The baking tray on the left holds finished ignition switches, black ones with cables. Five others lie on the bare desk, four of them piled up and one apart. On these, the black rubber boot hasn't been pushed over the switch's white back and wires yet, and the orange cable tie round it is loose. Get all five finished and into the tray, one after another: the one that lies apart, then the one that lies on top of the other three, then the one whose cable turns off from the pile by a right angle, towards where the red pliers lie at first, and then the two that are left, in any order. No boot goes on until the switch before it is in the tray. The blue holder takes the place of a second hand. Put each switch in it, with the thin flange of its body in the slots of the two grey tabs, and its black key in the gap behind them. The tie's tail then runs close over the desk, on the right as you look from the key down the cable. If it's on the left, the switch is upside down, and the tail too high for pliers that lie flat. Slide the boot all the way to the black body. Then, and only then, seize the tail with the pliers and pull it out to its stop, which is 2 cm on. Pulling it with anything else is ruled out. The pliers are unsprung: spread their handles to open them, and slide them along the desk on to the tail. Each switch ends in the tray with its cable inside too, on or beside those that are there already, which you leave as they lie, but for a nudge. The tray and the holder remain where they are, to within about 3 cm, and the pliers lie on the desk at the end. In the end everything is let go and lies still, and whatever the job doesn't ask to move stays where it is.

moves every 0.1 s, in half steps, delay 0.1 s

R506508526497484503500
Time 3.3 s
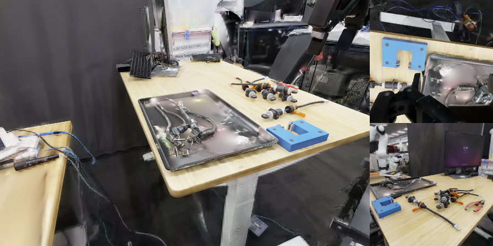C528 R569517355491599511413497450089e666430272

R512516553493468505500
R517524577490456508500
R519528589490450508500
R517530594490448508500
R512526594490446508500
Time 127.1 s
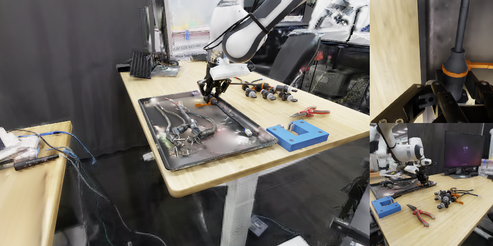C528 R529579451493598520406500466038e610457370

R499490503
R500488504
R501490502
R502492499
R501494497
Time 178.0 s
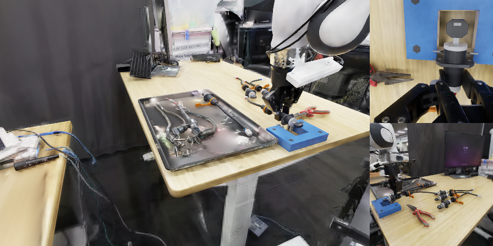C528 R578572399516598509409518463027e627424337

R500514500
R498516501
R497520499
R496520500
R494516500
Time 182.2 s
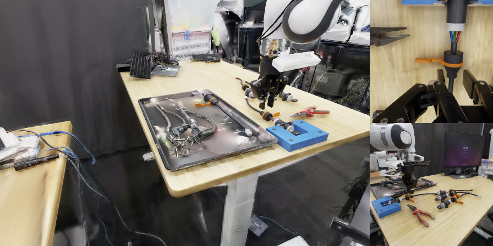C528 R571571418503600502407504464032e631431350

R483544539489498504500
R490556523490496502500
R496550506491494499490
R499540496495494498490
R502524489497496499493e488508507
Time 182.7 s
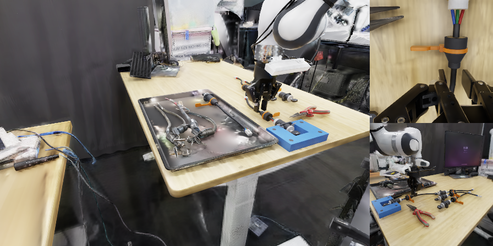C528 R569578423501600498407500464025e632437358

R505510485
R513504472
R520502456
R527498447
R532494443
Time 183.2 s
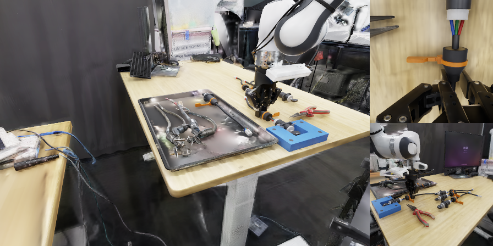C528 R569581419501600497407500463021e631437358

R536492437
R538496426
R540498420494500496500
R540498420494500496500
R539498423494502496500
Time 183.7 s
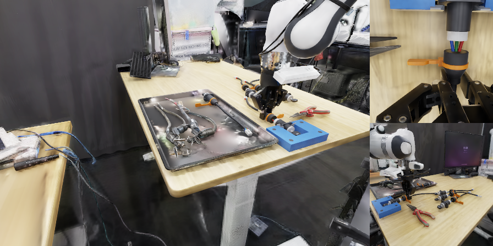C528 R572580414500600500407500462022e631434354

R537498424494502496500
R533498436494502496500
R528496449494502496500
R525498454492502495500
R525502454492502495500
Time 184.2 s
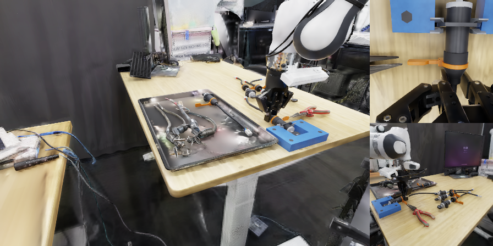C528 R573579409499600501407499462022e631431351

R517504476492500495500
R506504500492500495500
R506504500492500495500
R506504500492500495500
R506496500492500495522
R504490500492500497522
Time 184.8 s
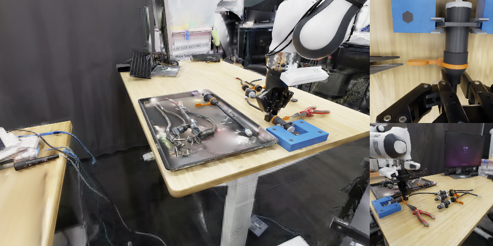C528 R574579409500600500407500463023e632431350

R502466499493500498519
R497444499496498500510
R500418504505498502500
R505398507514496503500
R511420502513496501500
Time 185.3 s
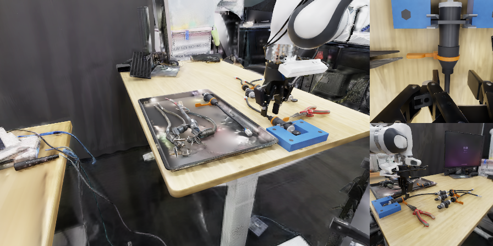C528 R572573410499600499407498464044e632429347

R521448492507496497500
R523476487
R518492487
R515496490
R512496491e494492483
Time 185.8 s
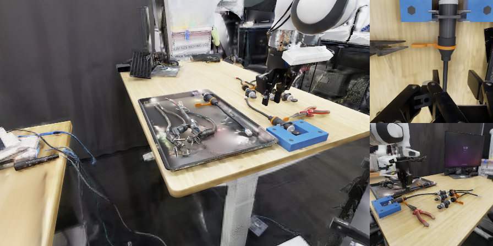C528 R573565411499600504407500464044e631425339

R510494494
R507494497
R504494499
hold
hold
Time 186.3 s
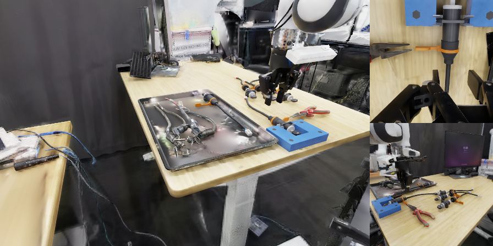C528 R574565410499600503407500463044e630424337

hold
hold
hold
hold
hold
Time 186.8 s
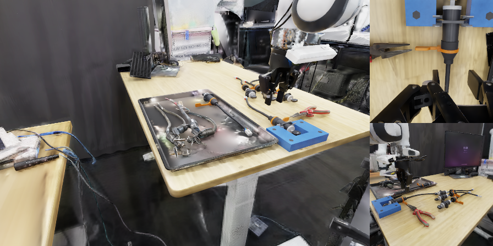C528 R574564410499600503407501463044e630424337

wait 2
R516504502501484502492
R533504507500468500492
R551506510500456500494
R561504515500450500500
R563502514501448502500
R561502513501448502500
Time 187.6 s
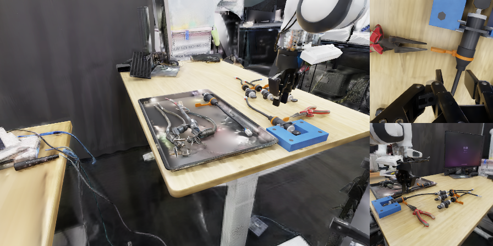C528 R581566411499600502418500443036e632424337

R557500510503446501500
R556500511503446501500
R556498511503446501500
R556498511503446501500
R556498511502446499500
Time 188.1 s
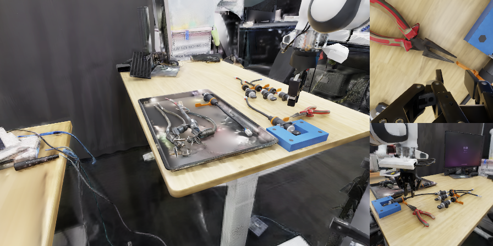C528 R593567414498600500443499418035e635423337

R557498510502446499500
R557500510502446499500
R558500512502446499500
R560500511504446499500
R560500511504444499500
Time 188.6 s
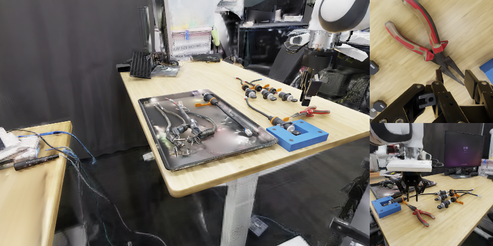C528 R603567415498600499474499403035e639423337

R560500511503444497500
R559500514503444497500
R559500514503444497500
R557502515503444497500
R541502512502460499500
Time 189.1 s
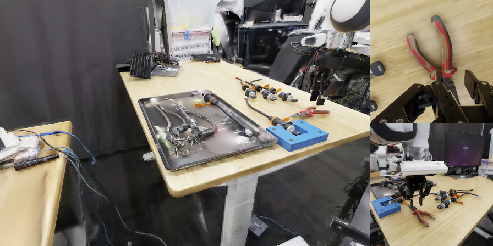C528 R615568417499600499509499400035e642423336

R537502512502464499500
R530504510502464499500e510502505
R528506511502466499500e511504506
R521504511502474499500
R512510510502480499500
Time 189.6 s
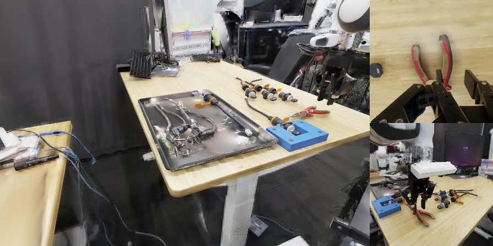C528 R622568418500600499531499405035e644423336

R506516510502484499500
R504520509502484499500
R502524510503486501500
R501526513503486503500
R498524516503488503500
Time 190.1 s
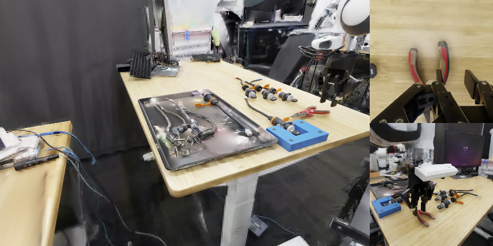C528 R624570417501600498540498408035e645424337

R494520517503490503500
R493514520506494504500
R491510523506496504500
R491506523506496504500
R491506523506498504500
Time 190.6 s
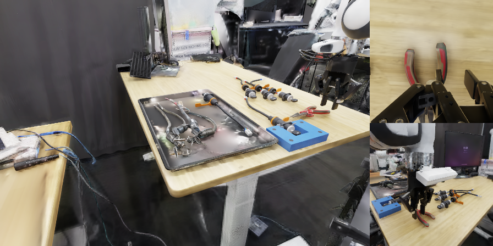C528 R625572417501600497544497410035e646425339

R491506523506498504500
R493506520
R494504513
R497504508
hold
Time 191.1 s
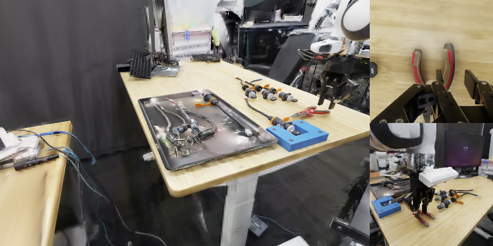C528 R624573419499600499545500411035e647426340

hold
hold
R502496499
R504498499
R503498497
R503498497
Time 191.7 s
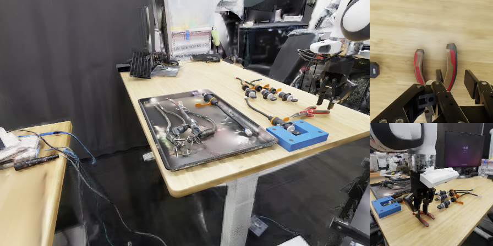C528 R624573420499600500545500411035e648426341

R501498497
R501498497
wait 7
R500502496499504498500
R502508493499506498500
R502514493499506498500
R500520494
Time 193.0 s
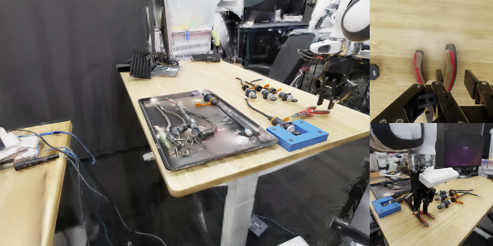C528 R624573420500600500543500410035e648426341

R499524496
R497528499
R494530500
R492534501
R492534501
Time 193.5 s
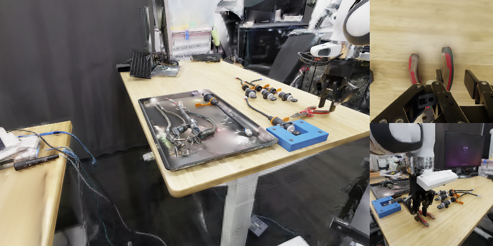C528 R625575419501600500542499409035e649427342

R491534504
R491530504499502503500
R491524505
R491518505
R492514507
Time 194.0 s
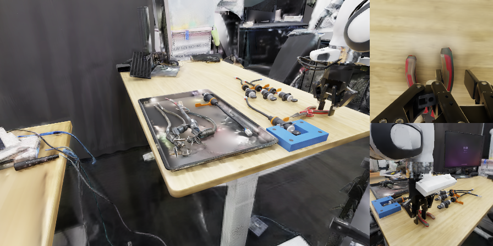C528 R625578418501600500541499409035e650428344

R492512507
R492514512501500502539
R491514516501500502539
R493512515501500502536
R493510515499500503527
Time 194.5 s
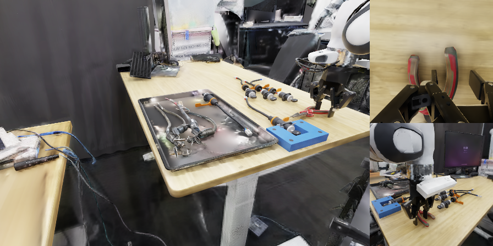C528 R624580419500600500541500409052e650429346

R494510517498500501518
R497508514500500500509
R495506515
R493504515
R494502513
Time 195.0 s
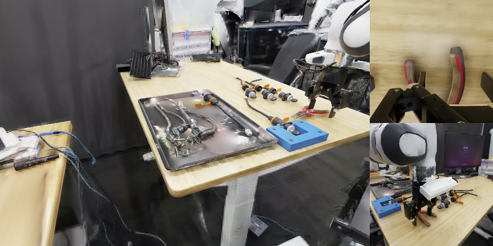C528 R623581421500600500541501409075e651431349

R495502515
R495502515
R498502511
R498502507
R501502504
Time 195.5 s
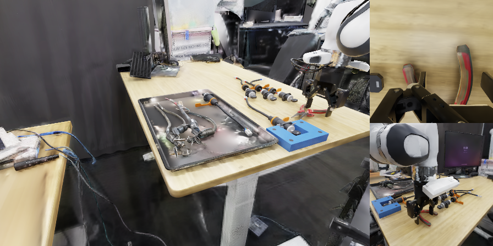C528 R621582424499600501541502409075e651432350

R505500496
R509498490
R510496486
R512494480
R514494475
R515492473
R518490469
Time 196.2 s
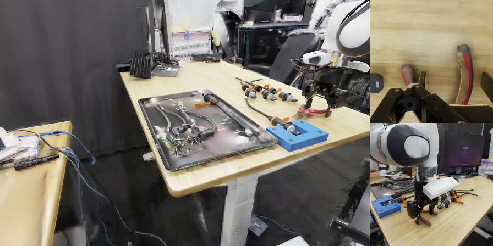C528 R621582423499600501541501409075e651432350

R520486469
R520482469
R515482473
R511482479
R508484482
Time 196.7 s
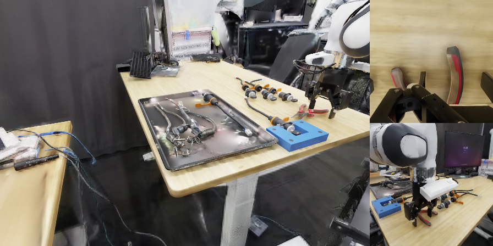C528 R623582421500600500540500408075e651431349

R506486483
R506486483
R507486485
R506488487
R505490492
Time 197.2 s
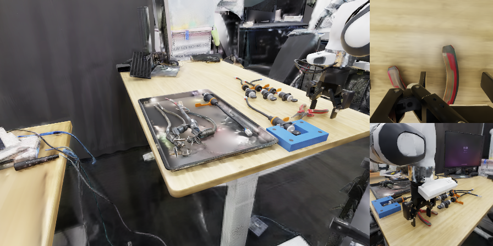C528 R624581420500600500540500408075e650430348

R502494495
hold
hold
R499502503
R499504503
